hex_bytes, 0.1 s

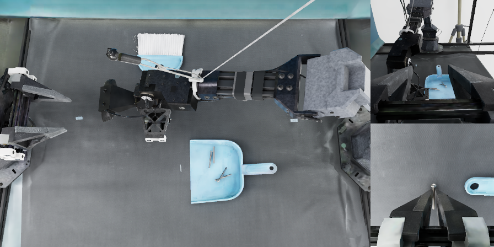R -72 799 251, 0 100 -1, 2 1 100, 2. L -215 528 173, 100 -2 -1, -1 -1 -100, 48. Camera 815, -1 96 28, 100 1 0

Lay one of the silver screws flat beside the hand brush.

800800800800800800FFF8008008008008008003A7
